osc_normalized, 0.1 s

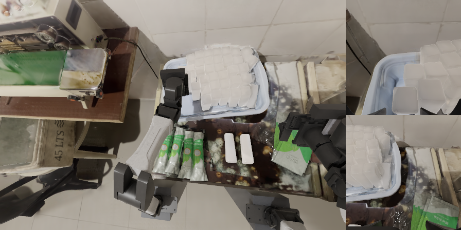R 335 -259 217, 74 -3 -67, -4 -100 1, 74. L 550 151 115, 88 6 -48, 4 -100 -4, 56. Camera 237 40 764, 24 19 -95, 4 -98 -18

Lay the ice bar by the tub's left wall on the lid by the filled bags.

[0.000, 0.000, 0.000, 0.000, 0.000, 0.000, -1.00, 0.006, -0.001, -0.002, 0.000, 0.000, 0.000, -0.53]
